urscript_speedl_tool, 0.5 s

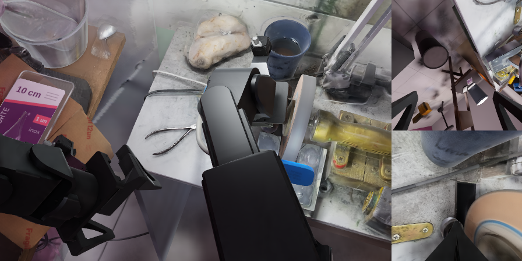R 133 692 384, 45 86 23, 89 -39 -26, 0. L -92 615 190, 56 82 6, 67 -50 55, 99. Camera 723, 0 89 45, 100 0 0

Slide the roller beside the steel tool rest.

speedl(in_tool([-0.020, -0.010, -0.010, 0.09, -0.19, -0.04]), a=5) # right
rq_move(255) # right
speedl(in_tool([0.000, 0.000, 0.000, 0.00, 0.00, 0.00]), a=5) # left
rq_move(2) # left
